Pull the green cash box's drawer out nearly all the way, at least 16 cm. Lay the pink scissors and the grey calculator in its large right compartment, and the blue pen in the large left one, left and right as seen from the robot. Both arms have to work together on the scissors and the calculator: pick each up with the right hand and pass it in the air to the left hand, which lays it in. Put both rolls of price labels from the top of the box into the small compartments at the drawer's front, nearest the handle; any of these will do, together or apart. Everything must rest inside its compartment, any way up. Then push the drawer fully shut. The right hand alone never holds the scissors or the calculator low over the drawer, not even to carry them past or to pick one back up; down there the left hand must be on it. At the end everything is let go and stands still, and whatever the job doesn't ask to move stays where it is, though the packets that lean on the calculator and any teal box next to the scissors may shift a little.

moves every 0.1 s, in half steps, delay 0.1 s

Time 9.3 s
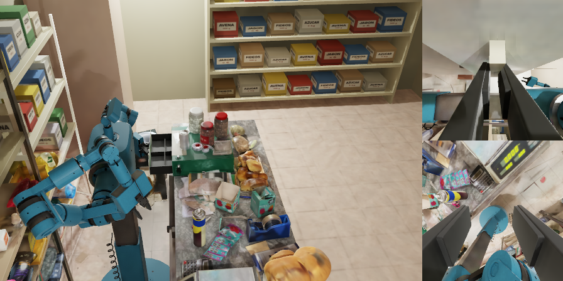C535 R436769517528596503439520423043e353719481 L403867738563500423500400500008e329875728

L476500498
L478500498
L486500499
L488498499e509504493
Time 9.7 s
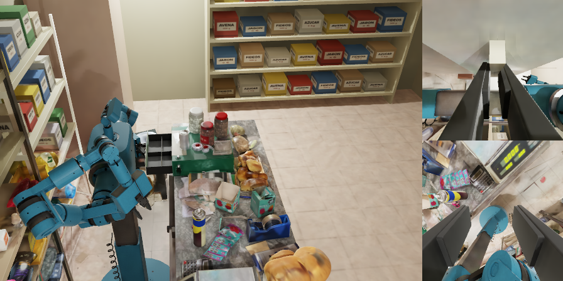C535 R436769517528596503439520423043e353719481 L398867737564500423500400500008e326874726

L484498499e509504491
L484500501
L486500499
L488500499
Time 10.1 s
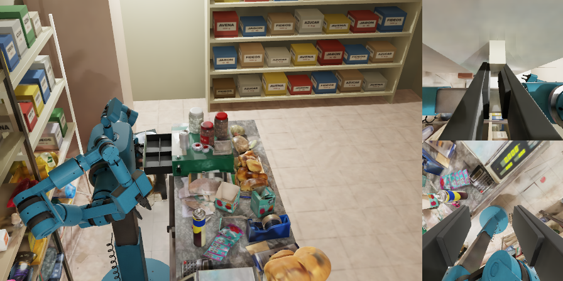C535 R436769517528596503439520423043e353719481 L395867737563500423500400500008e326874725

L488500499
L488500499
L490500499e510504495
L492498499e515506493
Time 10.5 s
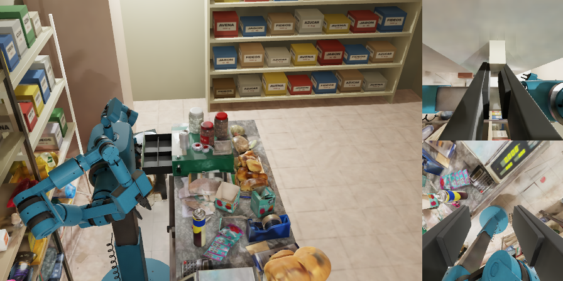C535 R436769517528596503439520423043e353719481 L392867737563500423500400500008e325873725

L494498500
L494500500
L494500500
L494500500
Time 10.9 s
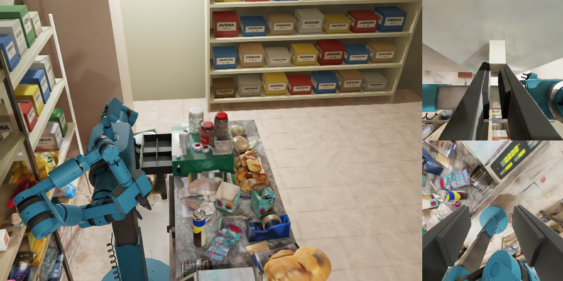C535 R436769517528596503439520423043e353719481 L391867737563500423500400500008e326873724

L494500500
L496498500e512506497
L496500500e512506497
L496500500
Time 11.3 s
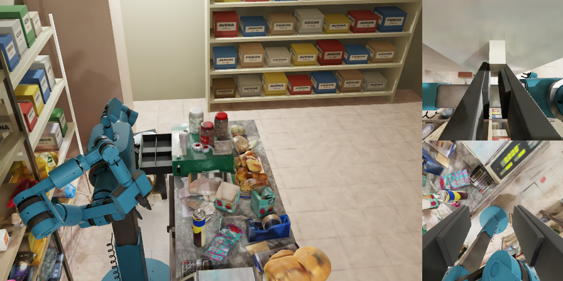C535 R436769517528596503439520423043e353719481 L389867737563500423500400500008e326873723

L496500500
L496500500
L494498500
L496498500
L496500500
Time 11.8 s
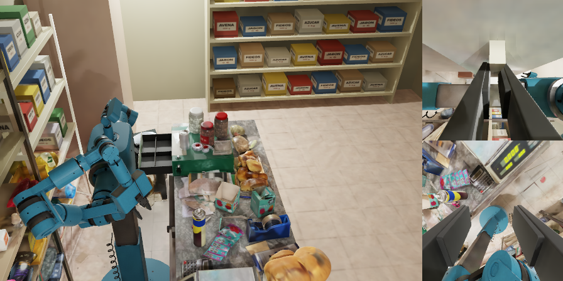C535 R436769517528596503439520423043e353719481 L389867737564500423500400500008e326874723

L494500500
hold
Le508504499
Le508504499
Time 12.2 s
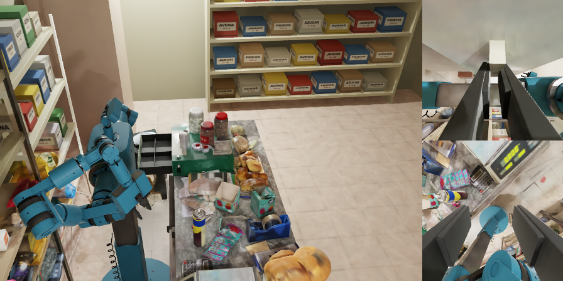C535 R436769517528596503439520423043e353719481 L388867737564500423500400500008e326873723

hold
hold
hold
L500500500500500500540
L500500500500500500540
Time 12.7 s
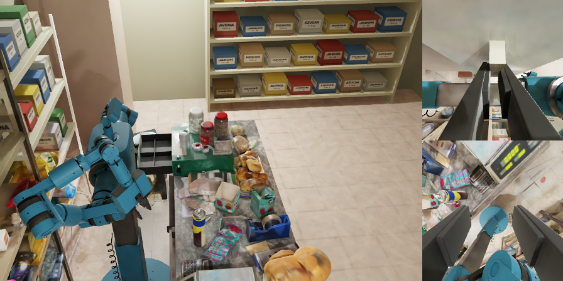C535 R436769517528596503439520423043e353719481 L387867737563500423500400500013e326874723

L500500500500500500540
L500500500500500500539
L500500500500500500523
L500500500500500500508
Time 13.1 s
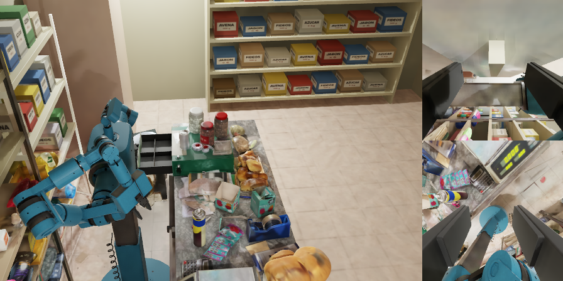C535 R436769517528596503439520423043e353719481 L387867737563500423500400500068e326874723

hold
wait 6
L495494514504498500500e489496511
L478476544518494500500e460480541
L463452579536494501500e425458578
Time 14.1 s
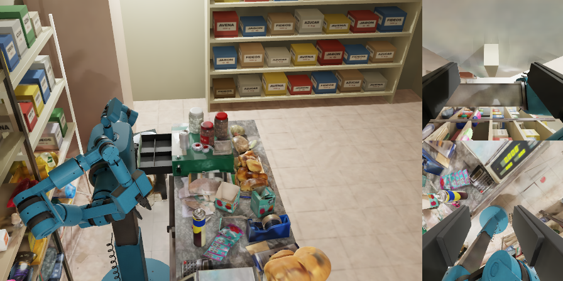C535 R436769517528596503439520423043e353719481 L387866737564500423500400500072e326873724

L460426593546498500500e407434609
L466402592552502496500e403412624
L480392573552510496500e415400625
L494398548547516496500e438400617
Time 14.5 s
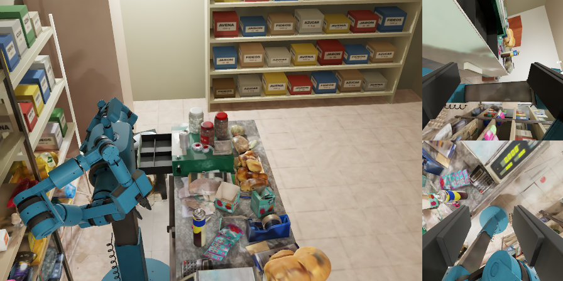C535 R436769517528596503439520423043e353719481 L380848757566525429497407464072e307859747

L502418524535518495500e460416593
L503450508518512496500e479446556
L502482502506504499500e492478521
hold
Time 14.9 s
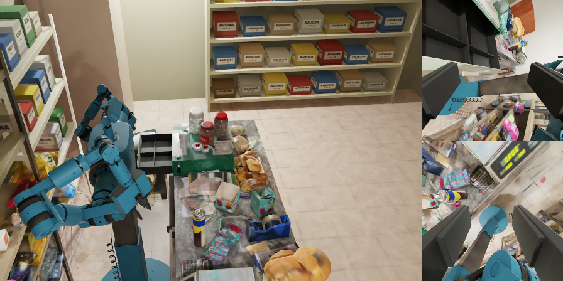C535 R436769517528596503439520423043e353719481 L380834762561538430490416446072e299844764

hold
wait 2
L502500502502502500500e501498508
L505500506506506499500e506494521
L513498513512512495500e511492537
